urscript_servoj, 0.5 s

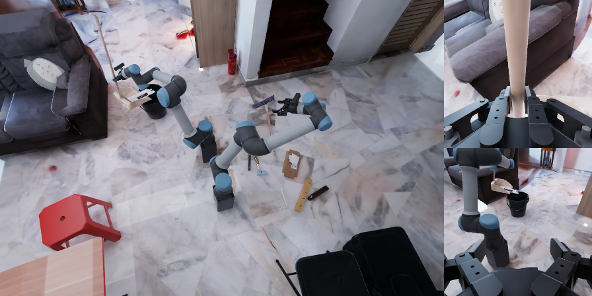R joints -182 -64 37 -8 -49 -155, 450 32 840, -60 67 -43, 74 67 0, 85. L joints -58 -64 83 -162 -69 -1, -609 814 672, -70 45 -55, 64 74 -21, 17. Camera -175 -786 1945, 15 48 -86, 96 -29 0
servoj([-3.1718, -1.1165, 0.6429, -0.1383, -0.8601, -2.7128]) # right
rq_move(1) # right
servoj([-1.0180, -1.1256, 1.4439, -2.8235, -1.2024, -0.0105]) # left
rq_move(205) # left

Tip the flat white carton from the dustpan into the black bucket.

servoj([-1.0051, -1.1112, 1.4257, -2.8287, -1.2115, 0.0018]) # left
rq_move(255) # left
